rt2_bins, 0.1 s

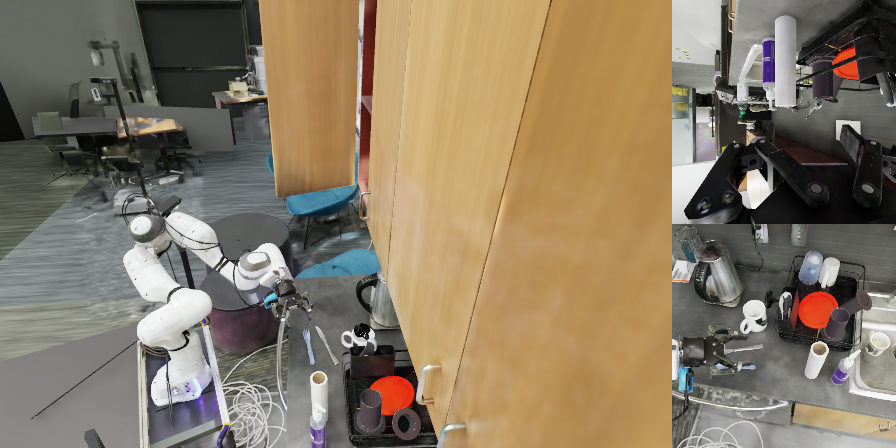R 377 -206 244, 1 -94 -35, 100 0 2, 76. Camera 81 -1112 1205, 37 77 -51, 90 -43 0

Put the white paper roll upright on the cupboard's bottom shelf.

0 128 119 121 128 128 125 37
